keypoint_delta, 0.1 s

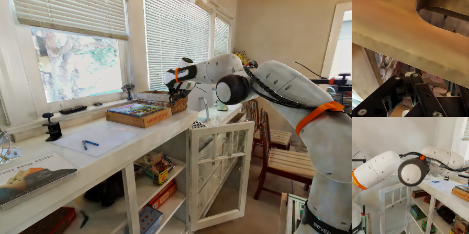R -63 234 1170, -38 78 51, -46 32 -83, 34. Camera 294, -1 29 96, 100 2 0

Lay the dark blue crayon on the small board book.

R505455477505504499501505491
